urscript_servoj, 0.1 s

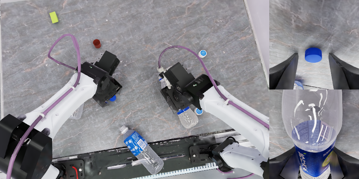R joints 30 92 52 -46 1 6, 205 -185 23, 7 3 -100, 41 -91 0, 47. L joints -35 114 76 -53 0 -75, 264 77 13, -1 0 -100, 64 -77 -1, 55. Camera 157 11 741, 17 -4 -98, -11 -99 2
servoj([0.5180, 1.5987, 0.9048, -0.8071, 0.0132, 0.1014]) # right
rq_move(114) # right
servoj([-0.6124, 1.9822, 1.3222, -0.9164, -0.0036, -1.3055]) # left
rq_move(91) # left

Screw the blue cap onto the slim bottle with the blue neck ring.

servoj([0.5515, 1.4371, 0.9609, -0.8876, 0.0578, 0.0353]) # right
rq_move(248) # right
servoj([-0.6123, 1.9780, 1.3276, -0.9283, -0.0007, -1.3054]) # left
rq_move(217) # left
